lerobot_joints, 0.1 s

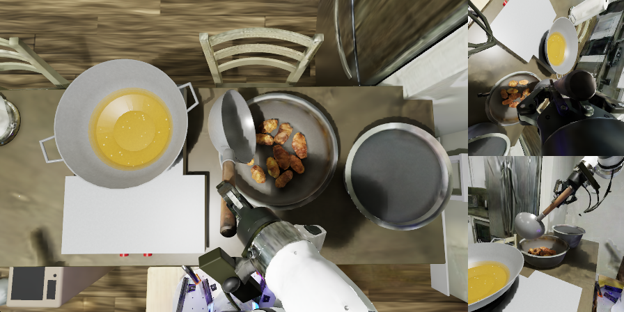R joints 4 -41 -14 -132 23 114 38, 436 5 431, 45 44 -78, 63 47 63, 31. Camera 454 -13 1011, 10 1 -99, -1 -100 -1
{"j1.pos": 3.6, "j2.pos": -41.4, "j3.pos": -13.8, "j4.pos": -131.7, "j5.pos": 23.3, "j6.pos": 114.4, "j7.pos": 38.2, "grip.pos": 35}

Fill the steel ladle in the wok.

{"j1.pos": 3.4, "j2.pos": -39.8, "j3.pos": -6.1, "j4.pos": -129.0, "j5.pos": 17.4, "j6.pos": 116.6, "j7.pos": 40.5, "grip.pos": 0}
